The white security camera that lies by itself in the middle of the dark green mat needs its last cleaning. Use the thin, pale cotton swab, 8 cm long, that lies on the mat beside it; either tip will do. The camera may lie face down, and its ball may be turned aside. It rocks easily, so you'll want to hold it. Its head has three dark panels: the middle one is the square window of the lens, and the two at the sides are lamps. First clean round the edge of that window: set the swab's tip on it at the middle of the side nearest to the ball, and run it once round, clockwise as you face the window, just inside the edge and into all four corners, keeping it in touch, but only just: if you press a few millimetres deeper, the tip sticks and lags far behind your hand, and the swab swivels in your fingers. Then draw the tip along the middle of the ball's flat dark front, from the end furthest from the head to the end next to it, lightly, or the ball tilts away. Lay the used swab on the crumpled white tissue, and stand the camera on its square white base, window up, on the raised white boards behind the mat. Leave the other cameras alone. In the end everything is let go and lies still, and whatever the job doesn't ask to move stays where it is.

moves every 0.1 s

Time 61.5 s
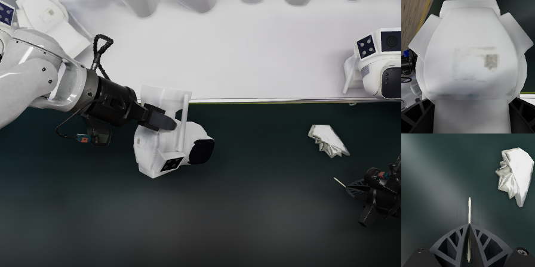C571 R580710285463588530563499578002e616582232 L479670311569572493437565542065e386595257

R533487542496488490500e479474556
R515488546497487493500e474483555
R496490547498487496500e472490552
R483494542498488498500e471496546
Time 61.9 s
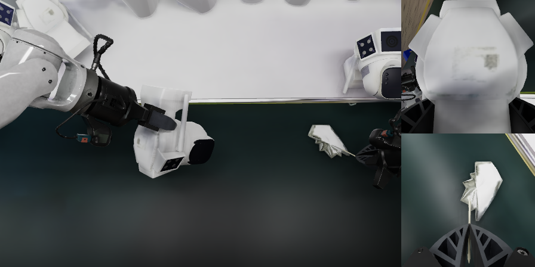C571 R585705304467592520547498588002e605575255 L479670311569572493437565542065e386595257

R474496536498489500500e473500538
R472498529499490501500e476503530
R476500521499493501500e482503522
R485501512499496500500e489503513
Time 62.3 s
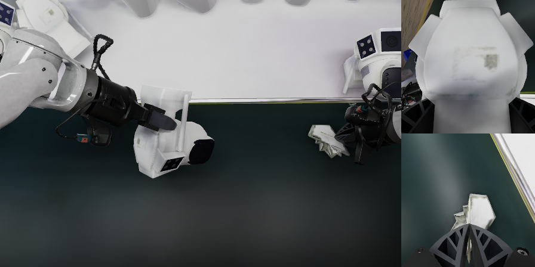C571 R574704314464592514536500593002e596575266 L479670311569572493437565542065e386595257

R495500505e496501505
hold
hold
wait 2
R501506501
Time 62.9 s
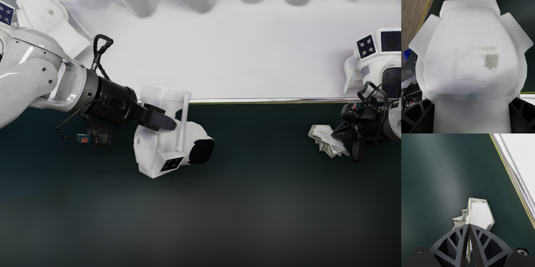C571 R574705315464592513536500593002e595576267 L479670311569572493437565542065e386595257

R502512502
R500515502
R500510502
R499509502
